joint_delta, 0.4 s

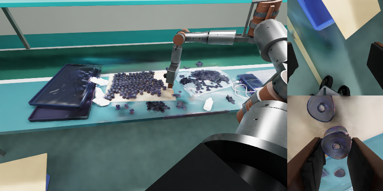R joints 8 22 -18 -80 96 80 -7, 583 -582 44, 0 -1 -100, 51 -86 0, 21. L joints -113 -107 73 -119 24 121 -25, 563 459 -35, 24 2 -97, 64 -76 15, 72. Torso joints 348. Base. Head -35 43. Camera 138 -45 582, 59 -43 -68, -58 -81 0

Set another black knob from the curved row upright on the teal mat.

R512499503499501513500492 B500500500 E501500
